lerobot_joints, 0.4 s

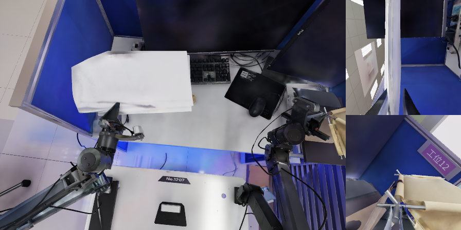R joints -7 62 33 34 51 -45, 296 -484 300, 49 -87 4, -66 -34 67, 8. L joints -50 36 34 3 -45 94, 259 200 337, 99 -10 -1, -1 2 -100, 19. Camera 71 13 906, 30 1 -96, 8 -100 1
{"right_j1.pos": -6.9, "right_j2.pos": 62.2, "right_j3.pos": 33.1, "right_j4.pos": 34.3, "right_j5.pos": 51.5, "right_j6.pos": -44.9, "right_grip.pos": 9, "left_j1.pos": -49.8, "left_j2.pos": 35.5, "left_j3.pos": 34.5, "left_j4.pos": 3.1, "left_j5.pos": -45.2, "left_j6.pos": 93.9, "left_grip.pos": 21}

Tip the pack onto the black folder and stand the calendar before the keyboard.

{"right_j1.pos": -1.6, "right_j2.pos": 44.2, "right_j3.pos": 28.3, "right_j4.pos": 21.4, "right_j5.pos": 35.7, "right_j6.pos": -13.9, "right_grip.pos": 0, "left_j1.pos": -49.8, "left_j2.pos": 35.5, "left_j3.pos": 34.5, "left_j4.pos": 3.1, "left_j5.pos": -45.2, "left_j6.pos": 93.9, "left_grip.pos": 1}
